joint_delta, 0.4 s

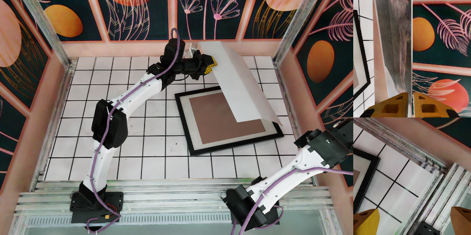R joints -57 49 67 -77 -2 -3, 100 -461 244, 29 -42 -86, -82 -57 0, 67. L joints -37 128 118 -5 37 -81, 446 -158 291, 25 -95 -21, 5 -20 98, 2. Camera -165 1 948, 50 -1 -87, -2 -100 0

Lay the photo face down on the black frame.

R500500500500500500501 L486529470596520480498
